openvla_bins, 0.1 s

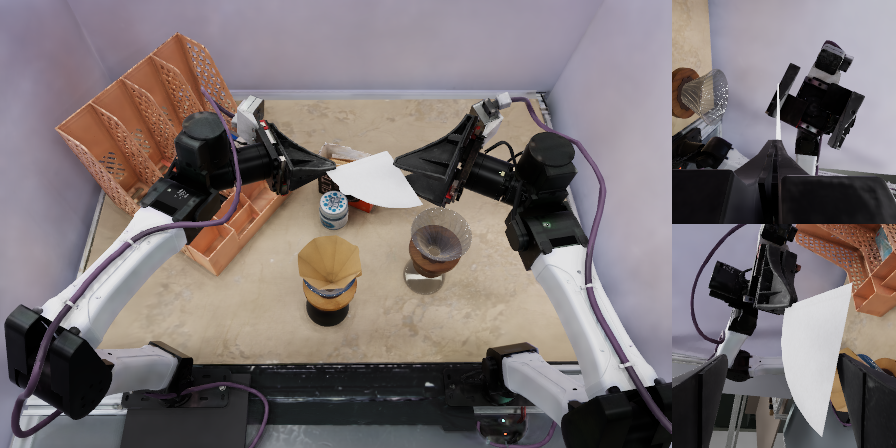R 105 -82 716, -89 -38 24, 16 23 96, 90. L -16 -95 749, 89 -28 36, 15 -56 -82, 0. Camera 966, 0 -48 -88

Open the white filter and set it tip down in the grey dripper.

132 122 130 127 130 131 255 131 126 128 114 118 126 0
